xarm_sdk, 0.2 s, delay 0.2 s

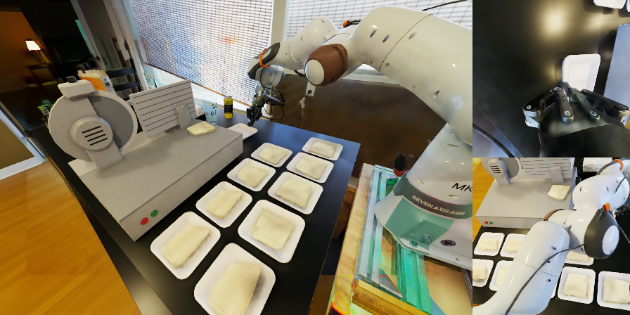R 692 -283 31, 9 45 -89, 18 87 46, 12. Camera 198 494 473, 50 -63 -59, -80 -60 -4
arm.set_servo_cartesian([691.9, -282.7, 30.8, 152.6, 0.0, 168.6])
arm.set_gripper_position(113)

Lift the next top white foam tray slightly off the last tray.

arm.set_servo_cartesian([691.6, -278.7, 31.3, 152.1, -0.1, 168.5])
arm.set_gripper_position(111)
